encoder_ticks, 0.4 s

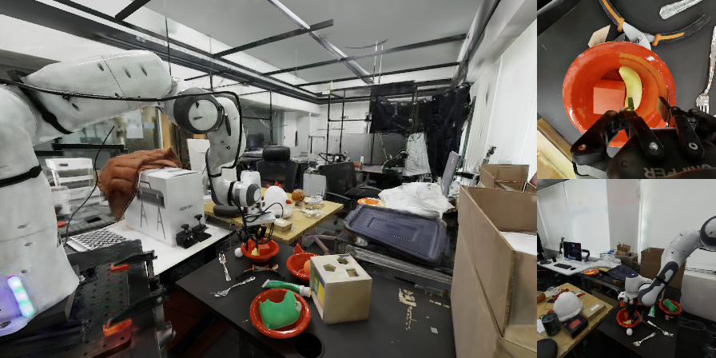R joints -1 67 20 -89 -38 150 -37, 613 212 60, 1 -1 -100, -97 25 -1, 41. Camera 169 -561 548, 56 81 -20, 82 -57 0
2039,2812,2276,1038,1618,3754,1632,41

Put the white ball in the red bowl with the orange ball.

2060,2706,2265,949,1622,3756,1792,41
